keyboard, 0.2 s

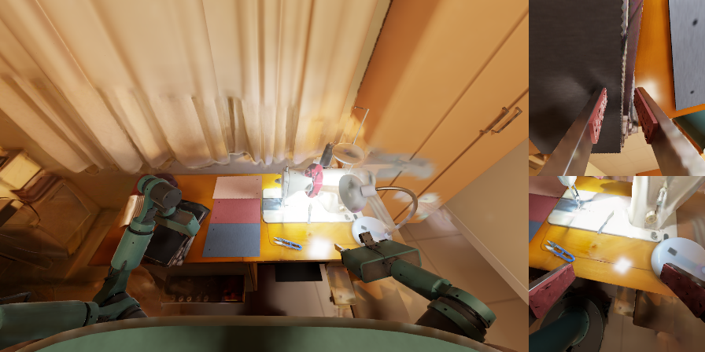R 267 542 225, -15 74 65, 98 1 22, 86. L -294 630 300, 1 100 0, 94 -1 -35, 26. Base. Camera 670, 0 73 69, 100 0 0

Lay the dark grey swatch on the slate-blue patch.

L> a3 w1
